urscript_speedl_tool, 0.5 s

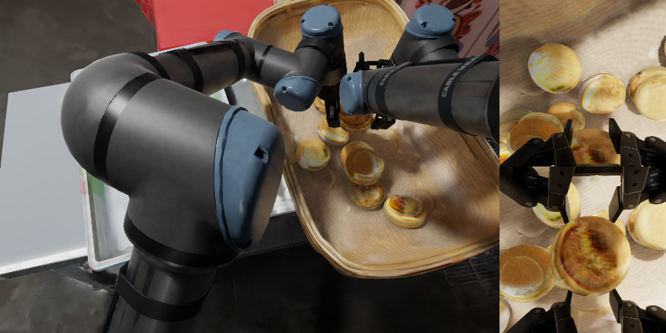R 316 755 519, -2 100 2, 10 -2 99, 48. L 216 758 528, 29 96 -1, 10 -2 99, 49. Camera 894, -1 89 45, 100 1 0

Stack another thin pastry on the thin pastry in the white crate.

speedl(in_tool([0.040, -0.018, -0.032, 0.00, 0.01, 0.00]), a=5) # right
rq_move(116) # right
speedl(in_tool([0.028, -0.017, -0.044, 0.00, 0.00, 0.00]), a=5) # left
rq_move(114) # left
